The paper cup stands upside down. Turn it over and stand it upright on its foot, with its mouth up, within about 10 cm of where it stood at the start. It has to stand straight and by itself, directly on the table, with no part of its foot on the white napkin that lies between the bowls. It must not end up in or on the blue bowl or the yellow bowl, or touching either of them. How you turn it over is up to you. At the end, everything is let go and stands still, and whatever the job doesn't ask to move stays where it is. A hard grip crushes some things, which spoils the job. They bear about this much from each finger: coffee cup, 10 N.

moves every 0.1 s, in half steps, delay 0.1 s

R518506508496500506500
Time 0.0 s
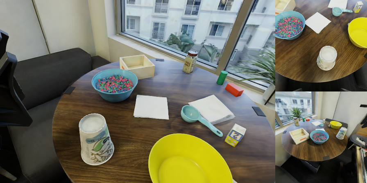C538 R456550301555572543562500421073

R538512515492502512500
R559528524485504521500
R565558524476504533500
R543570507475504535500
R529576497472504539500
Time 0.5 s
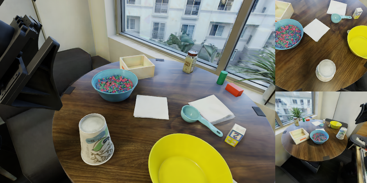C538 R468548308554574541560500420073

R516570492472504539500
R517566495474504538500
R509570490474504538500
R495572483473504536500
R490568480475504535500
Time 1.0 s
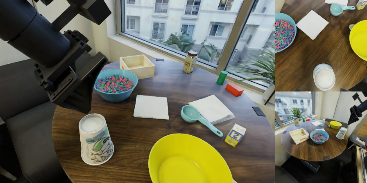C538 R477555312543584532559500419073

R488560479476504533500
R488556481479504530500
R486554480480504527500
R485554478480504527500
R486556480480506527500
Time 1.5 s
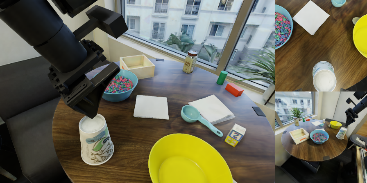C538 R478558313536589527559500419073

R488554479480506527500
R485550478483506524500
R482544477485504521500
R482540475486504518500
R482538477487504516500
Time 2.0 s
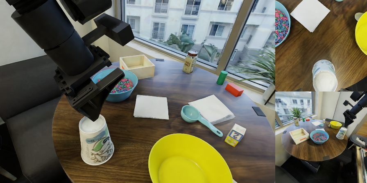C538 R479560313533591524559501419073

R485538478487504516500
R488534479489504515500
R491528482492504512500
R494514490494502507500
R497502497
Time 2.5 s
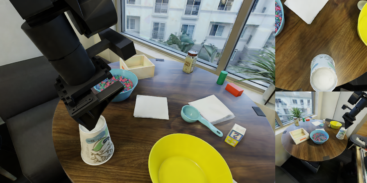C538 R477565310526595519557501418073

hold
hold
R501498504
R501498504
R501498504
R501498504
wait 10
R510526505
R518552508
R521572511
R521590511500502500500
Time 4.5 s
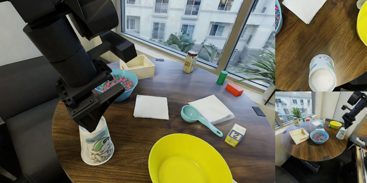C538 R478567310527595519557500418073

R519576510
R519556510
R516530509
R510520505
R504520500
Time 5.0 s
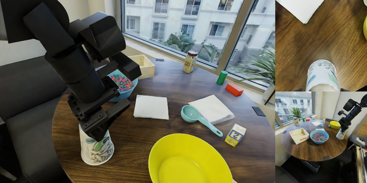C538 R480576312527594519557500418073

R501520497
R499520496
R498520494499500503495
R499518496499500503495
R499512498498500501495
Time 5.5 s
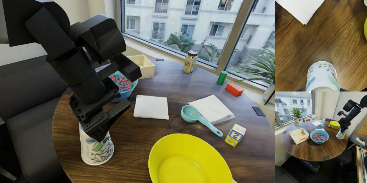C538 R480578312527594519557500418066

R501508497498500501495
R501506497498500501495
R499504498498500501495
R499504498498500501495
R499504498498500501495
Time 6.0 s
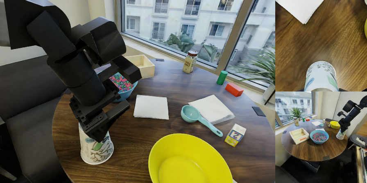C538 R480578312527594519557500418065

R502468499498500501508
R502434499
R505400502505500491500
R501374502512500482500
R496378500520500473500
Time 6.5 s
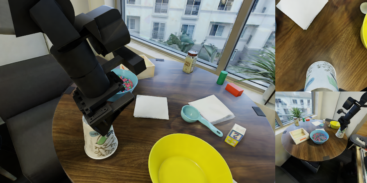C538 R484572314530593520557500418065

R496374500527500464500
R501382504533500453500
R514398514539500446500
R526426522540498443500
R535442529541498441500
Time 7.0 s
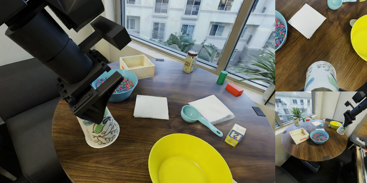C538 R482563313546583531557500418065

R538452532542498438500
R539450534545498435500
R539448534548498432500
R540444536548498430500
R537430533541498441500
